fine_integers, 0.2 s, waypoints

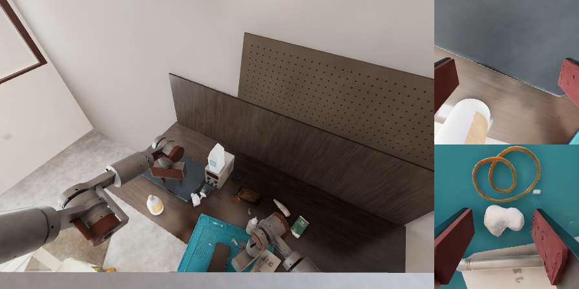R 247 -137 21, -1 0 -100, 59 -81 0, 45. L 574 209 84, 1 0 -100, -12 -99 0, 78. Base. Camera 62 -1 981, 64 -1 -76, 0 -100 1
24692,-13661,2080,-29865,-9697,155,4498,57446,20909,8447,31336,-1828,196,7807,0,0,0

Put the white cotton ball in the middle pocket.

24731,-13666,1940,-29859,-9671,145,4526,57428,20937,8437,31338,-1825,193,7762,0,-2,-4
